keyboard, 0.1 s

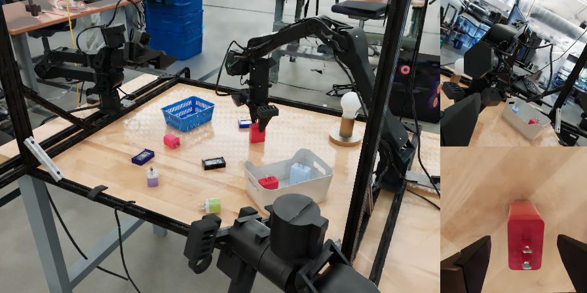R 114 589 1146, 1 100 -1, -30 1 95, 54. L -161 402 1221, 88 -19 -44, -48 -45 -76, 80. Camera 647, 0 50 86, 100 0 0

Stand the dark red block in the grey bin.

R> f1 x1
